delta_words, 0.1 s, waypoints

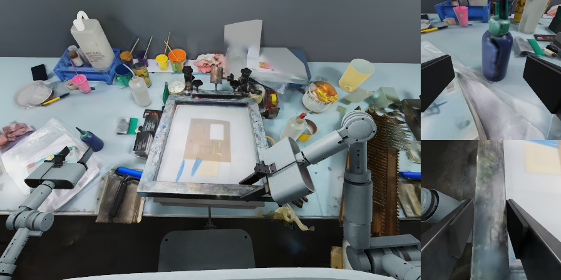R 109 562 152, -62 76 -20, 4 28 96, 38. L -525 736 355, 3 42 91, 100 0 -3, 88. Base. Head -2 61. Camera 827, 1 87 49, 100 -1 0

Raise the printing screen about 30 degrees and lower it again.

R down 22 near 6 tipaway 3 close 5 L right 0 tipaway 0 E500499
